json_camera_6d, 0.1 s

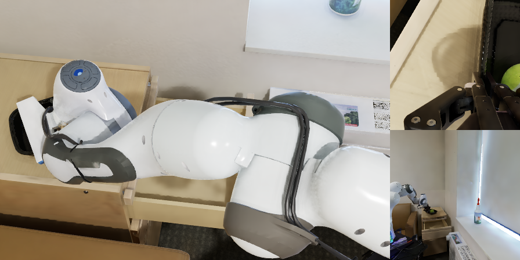R -294 27 1160, -28 35 89, -36 -90 24, 11. Camera 978, 0 -59 -80
{"arm": {"position": [-0.294, 0.027, 1.160], "rotation": [-0.891, 0.253, -0.377, -0.359, -0.902, 0.242], "gripper": 0.011}}

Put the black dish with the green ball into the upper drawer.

{"arm": {"position": [-0.289, 0.025, 1.152], "rotation": [-0.891, 0.255, -0.375, -0.360, -0.901, 0.243], "gripper": 0.000}}
